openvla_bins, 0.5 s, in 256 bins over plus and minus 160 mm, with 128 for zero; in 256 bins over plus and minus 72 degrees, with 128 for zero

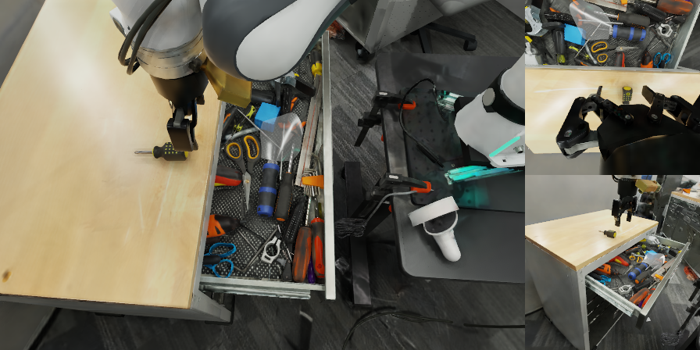R -114 -84 570, -3 40 92, -5 91 -40, 83. Camera 547, -1 -43 -90

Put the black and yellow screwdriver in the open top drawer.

114 138 136 127 128 127 254
